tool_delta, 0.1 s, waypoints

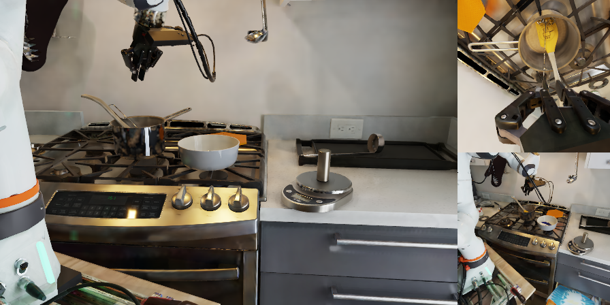R -276 124 1172, -31 91 29, -66 2 -76, 22. Camera 414, 0 30 95, 100 1 0

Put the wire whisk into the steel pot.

R502495504498498500499
